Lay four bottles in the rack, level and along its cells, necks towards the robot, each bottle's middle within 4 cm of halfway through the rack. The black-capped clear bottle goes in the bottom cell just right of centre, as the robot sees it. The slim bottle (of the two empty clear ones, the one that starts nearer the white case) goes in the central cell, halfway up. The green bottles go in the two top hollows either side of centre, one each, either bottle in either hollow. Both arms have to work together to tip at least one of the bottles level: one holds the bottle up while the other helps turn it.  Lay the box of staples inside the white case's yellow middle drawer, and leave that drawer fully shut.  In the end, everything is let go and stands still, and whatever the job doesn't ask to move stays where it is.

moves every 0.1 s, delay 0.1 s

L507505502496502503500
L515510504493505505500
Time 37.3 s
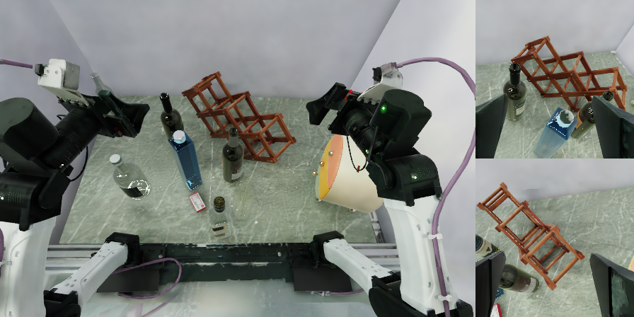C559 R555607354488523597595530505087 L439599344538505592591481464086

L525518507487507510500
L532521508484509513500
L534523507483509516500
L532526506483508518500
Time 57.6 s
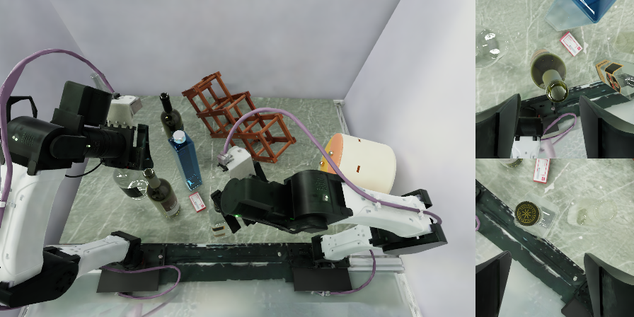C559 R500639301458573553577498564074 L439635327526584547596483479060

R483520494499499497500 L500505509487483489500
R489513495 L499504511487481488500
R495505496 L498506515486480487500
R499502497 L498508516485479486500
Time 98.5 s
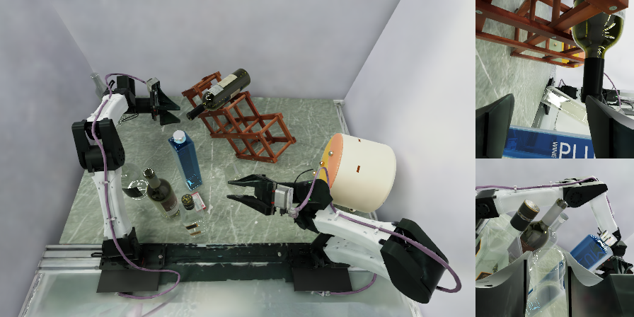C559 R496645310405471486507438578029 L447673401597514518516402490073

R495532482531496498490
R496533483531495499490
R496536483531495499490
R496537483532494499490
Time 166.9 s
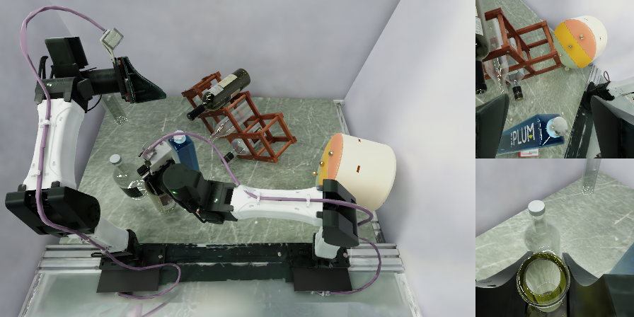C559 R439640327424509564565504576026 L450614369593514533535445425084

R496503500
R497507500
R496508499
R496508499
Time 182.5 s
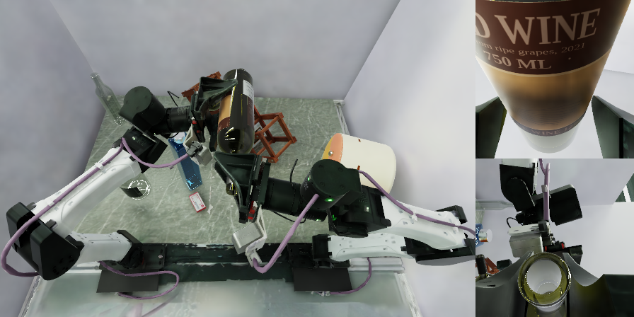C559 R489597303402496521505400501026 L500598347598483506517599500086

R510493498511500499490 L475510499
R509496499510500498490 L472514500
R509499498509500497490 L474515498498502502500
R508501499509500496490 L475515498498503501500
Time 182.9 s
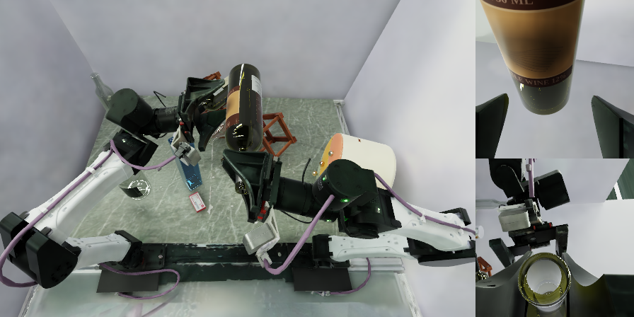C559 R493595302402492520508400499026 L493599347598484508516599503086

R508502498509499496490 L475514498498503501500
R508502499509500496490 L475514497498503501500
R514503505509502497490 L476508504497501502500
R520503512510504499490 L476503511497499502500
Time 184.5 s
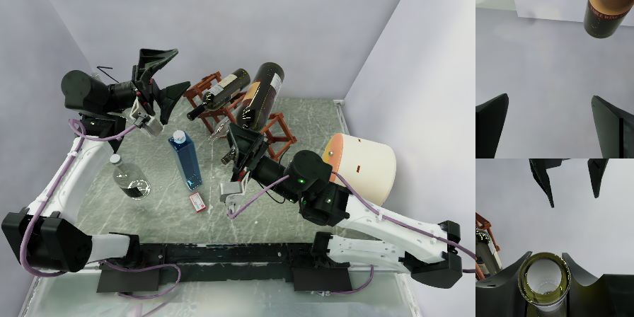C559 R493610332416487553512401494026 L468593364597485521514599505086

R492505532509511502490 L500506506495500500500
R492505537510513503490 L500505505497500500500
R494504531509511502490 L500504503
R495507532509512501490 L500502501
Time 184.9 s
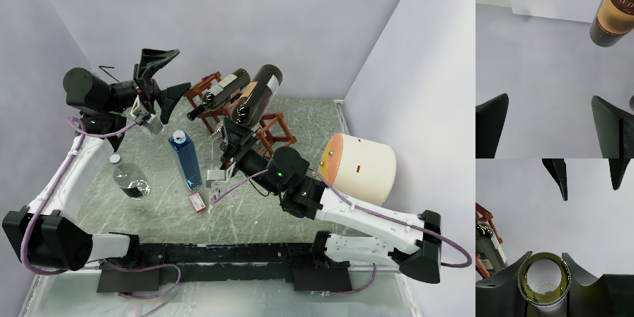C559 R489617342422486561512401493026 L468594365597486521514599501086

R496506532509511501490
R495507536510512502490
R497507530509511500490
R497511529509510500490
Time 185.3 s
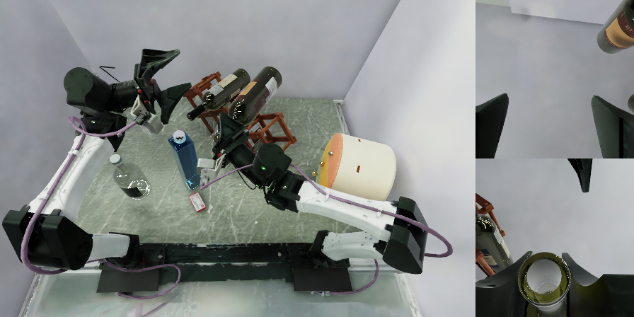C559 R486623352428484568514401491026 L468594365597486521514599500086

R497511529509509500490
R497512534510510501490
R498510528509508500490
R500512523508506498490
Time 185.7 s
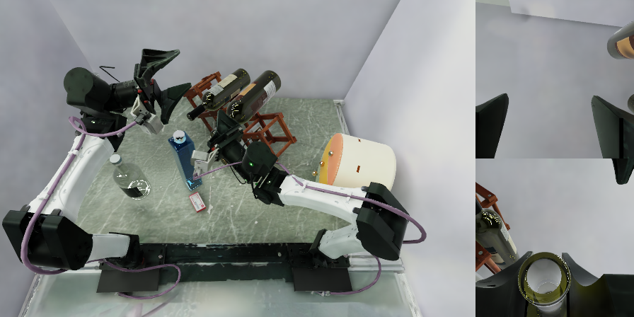C559 R485631362435482574515402489026 L468594365597486521514599500086

R502508516507504497490
R502506514507504497490
R501505511506503496490
R499508510506502494490
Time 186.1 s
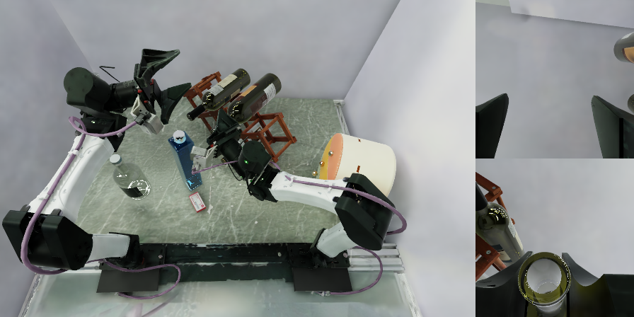C559 R485636367438481576515402488026 L468594365597486521514599500086

R499509509505502494490
R500508509505502494490
R499509508505501494490
R499508507505501493490
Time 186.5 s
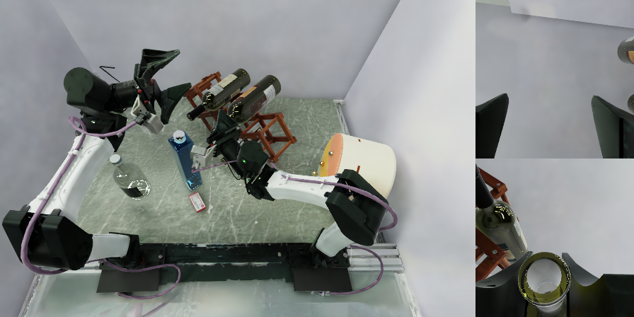C559 R485639370439481577515402488026 L468594365597486521514599500086

R499506506505501494490
R498506506505501494490
R498506506505500494490
R498505505505500493490
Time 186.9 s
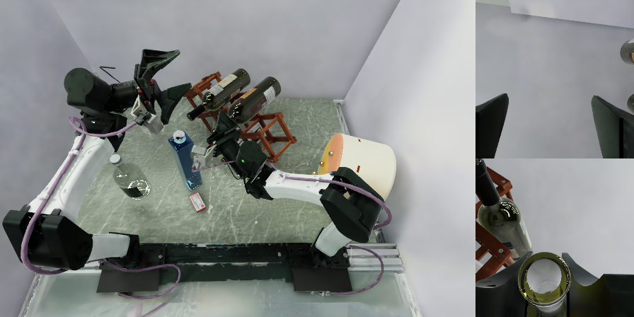C559 R485642371440482578514402488026 L468595365597486521514599500086

R499502504505500494490
R499499502505500494490
R498499500505499494490
R497499500505499494490
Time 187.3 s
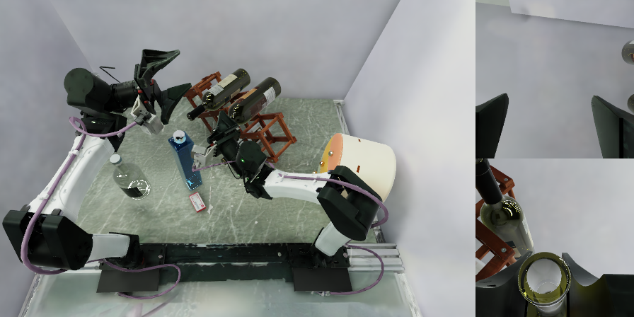C559 R485643372441482578514402488026 L468595365597486521514599500086

R497499501505499494490
R498499501505500494490
R498499501504500495490
R499499500503500496490
R499498499502500498490
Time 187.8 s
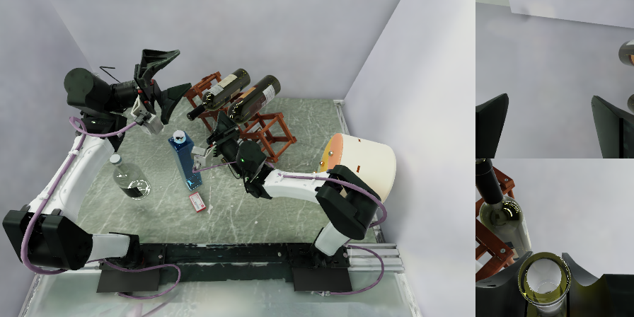C559 R484643372439483578510402486026 L468595365597486521514599500086

R500498500
hold
hold
hold
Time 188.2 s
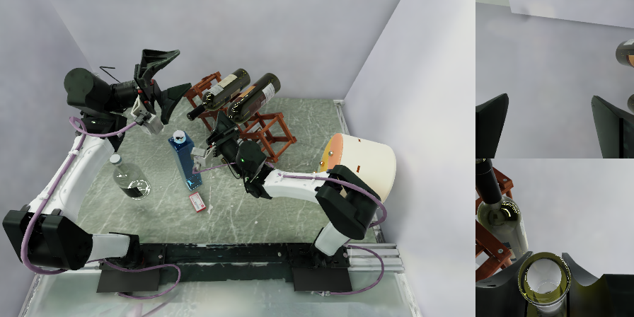C559 R484643372439482577508402484026 L468594365597486521514599500086

hold
R503505501
R505511502499500502490
R507517503
R507523504497499502490
R507524504496499502490
R506521503497498504490
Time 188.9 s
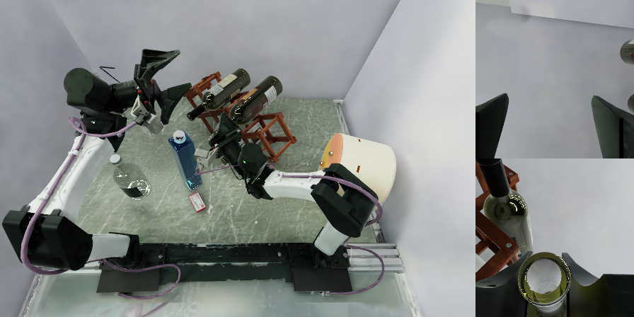C559 R487648373440483578508402484026 L468594365597486521514599500086

R506518502498498505490
R506517502499499505490
R504521501498499503490
R503525501498499502490
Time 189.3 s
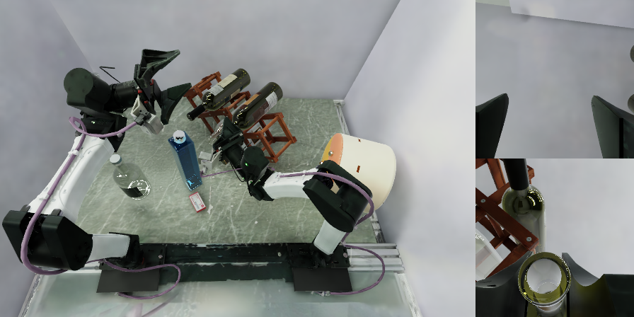C559 R489654375439484578509401486026 L468594365597486521514599500086

R502526501495499501490
R501526501493500500490
R502525500491500500490
R503530500489501499490
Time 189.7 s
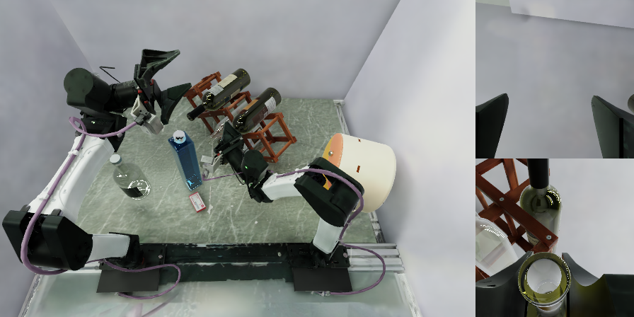C559 R489660375439486578508401488026 L468594365597486521514599500086

R503536500487501498490
R503543500485501496490
R504545500485502496540
R504547500484502495540
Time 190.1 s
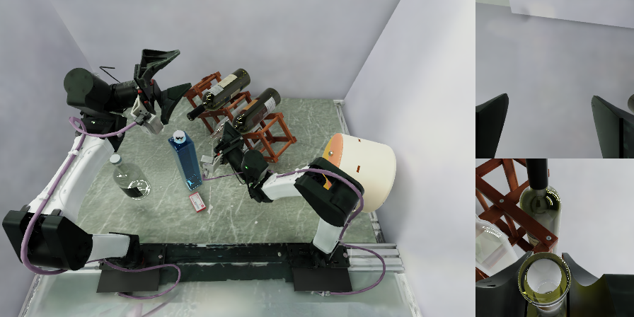C559 R489660375438485577509401489027 L468594365597486521514599500086

R505548500484502495540
R504550500483502494512
R504551500482502494508
R504552500482502494505
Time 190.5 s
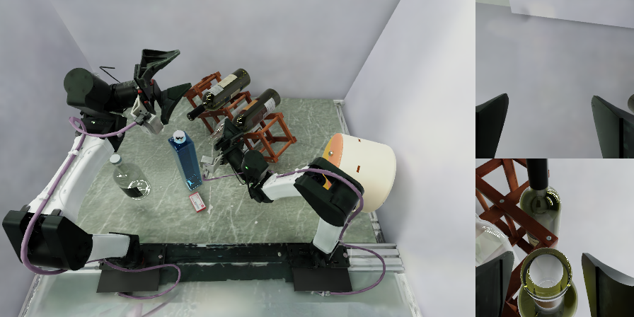C559 R489660375438485577509401488071 L468594365597486521514599500086

R511550487483502494500
R518547474483503494500
R524543464485503494500
R524526462488504497500
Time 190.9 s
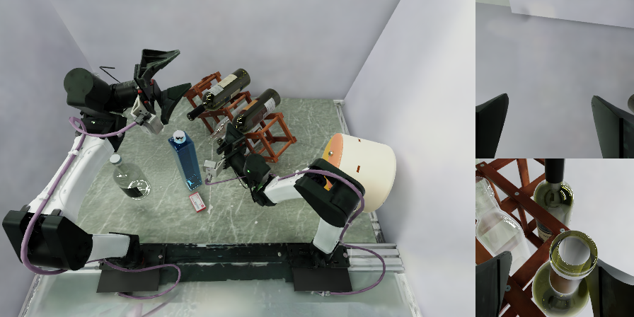C559 R492665372438491578505400492073 L468594365597486521514599500086

R519518466490503499500
R516511465491503499500
R514507461492502499500
R510513470491501498500
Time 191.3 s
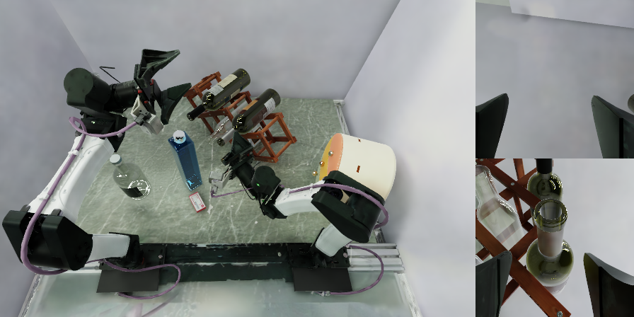C559 R497660361438487578507401489073 L468594365597486521514599500086

R507523483489502496500
R505538498486503493500
R504547501485503491500
R502547501485502491500
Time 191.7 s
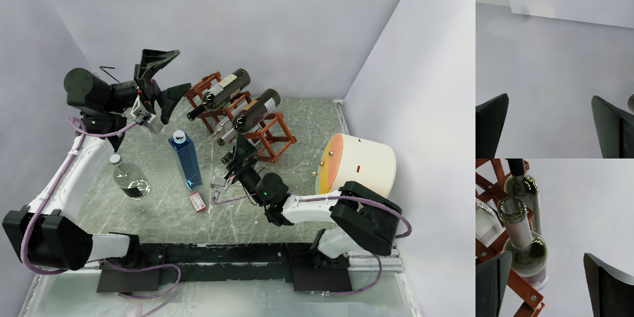C559 R498653355439480576512402484073 L468594365597486521514599500086

R502546500485502492500
R501543500485502492500
R499537500487501494500
R498527500490500495500
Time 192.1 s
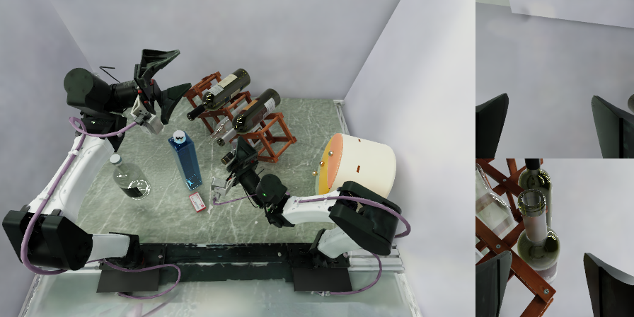C559 R499659355440487579508401490073 L468594365597486521514599500086

R499520500493500496500
R499512500495499497500
R499506500
hold
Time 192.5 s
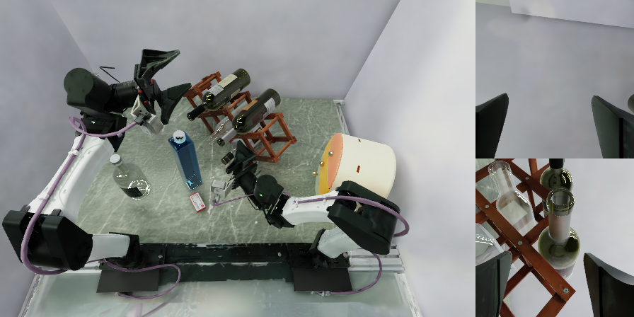C559 R499665355440495580505400498073 L468594365597486521514599500086

R499497499
R499495500
R500494500
R500494500
R500494500
R500495500
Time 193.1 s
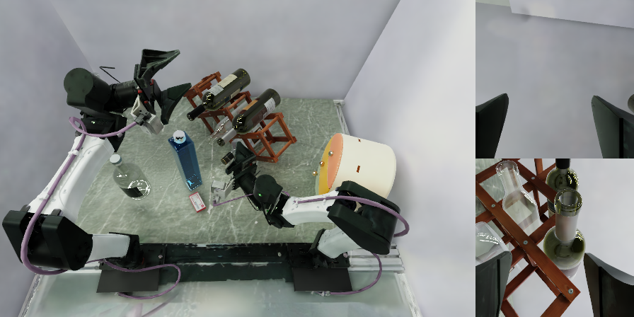C559 R499666355440497580504400499073 L468594365597486521514599500086

R500495500
R500495500
R501496500
R501496501
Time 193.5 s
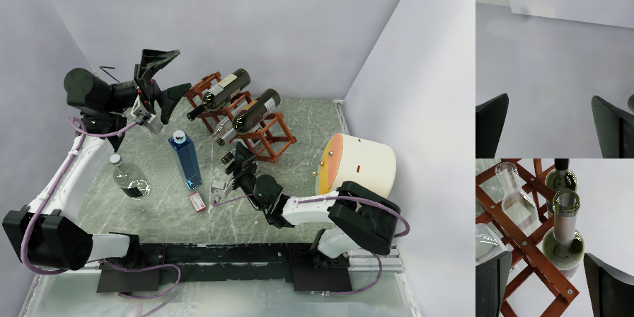C559 R499665355439497579504400499073 L468594365597486521514599500086

R501497501
hold
hold
R503495503499502505500
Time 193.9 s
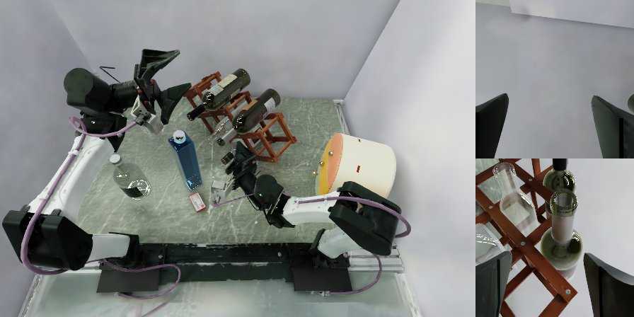C559 R499665355439496579504400498073 L468594365597486521514599500086

R506492507496503509500
R512486511492504514500
R517481516489506519500
R520477517486507522500
R519477516484507523500
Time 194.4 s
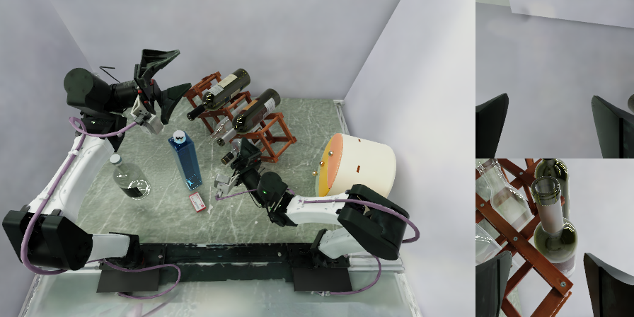C559 R503660357443492582516401502073 L468594365597486521514599500086

R517479514482508523500
R517481513480509522500
R515482514479511521500
R516484515479513519500
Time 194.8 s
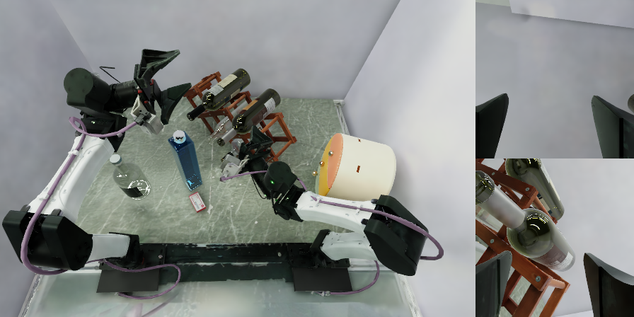C559 R507649360450489586539409511073 L468594365597486521514599500086

R519486515478515518500
R521489515478516517500
R526492514477518516500 L511507503497501500500
R530494513478519516500 L523514505493503500500
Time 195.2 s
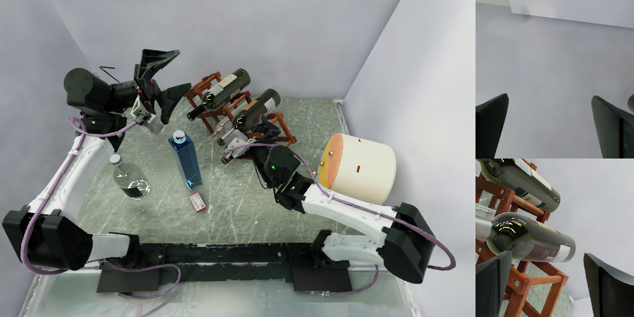C559 R511639364461493592558421519073 L468594365597486521514599500086

R531499510479518514500 L535521507490504500500
R531503508481517512500 L541528511488503501500
R529505506482515510500 L539530514487502501500
R528504505484514509500 L539531514488500502500
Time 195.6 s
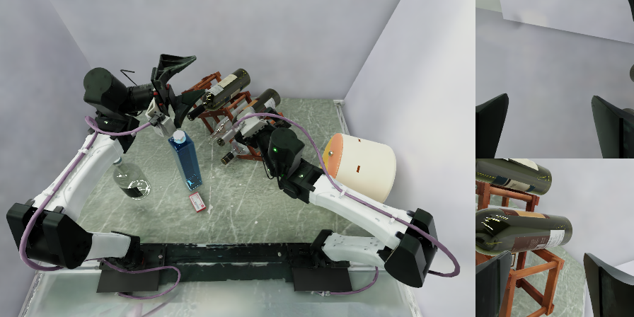C559 R518635367475503597572433521073 L479599365598487517514599491086

R529503504485514510500 L539529512489500503500
R529502502485514510500 L540529510489500503500
R523503501488512508500 L529521509492499503500
R524502499489512508500 L528519507494499503487
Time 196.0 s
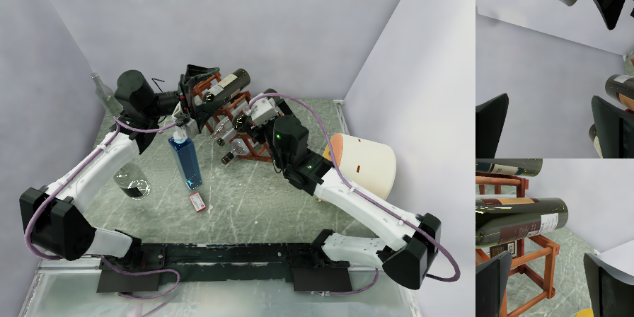C559 R525633369485513598580443520073 L491608367598492516512597478086

R525503499489512508500 L530517505495498504487
R530502499488514509500 L538518503494500504490
R525499499491512507500 L531513503496500503500
R525500498490512508500 L529513503496499504489
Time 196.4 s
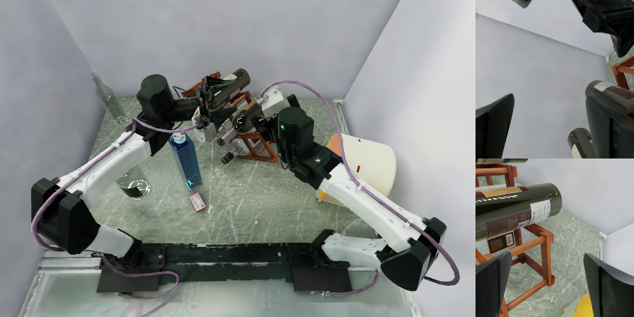C559 R531632370492520598586451517073 L500616368598497517508595469074

R526503496489512508500 L529514502496498504489
R531502496488513509500 L537515498496499505492
R525503497491511507500 L531511498497500504500
R523506495490510508500 L529514499497499504489
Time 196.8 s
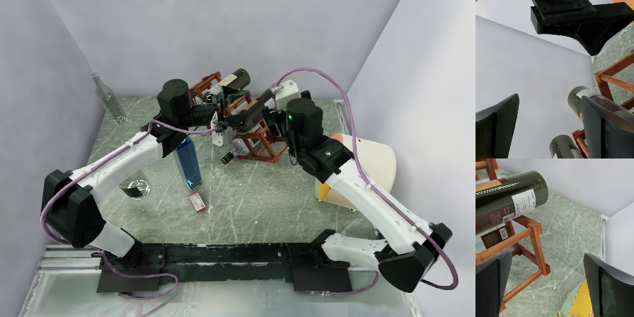C559 R538631370500526597591460511073 L510623367598503518504593462063

R523507494489510509500 L529514499497498505489
R528503493489511510500 L536516496497499505492
R522501495491509508500 L530511496499500504500
R521505493490509508500 L528514496499499504490
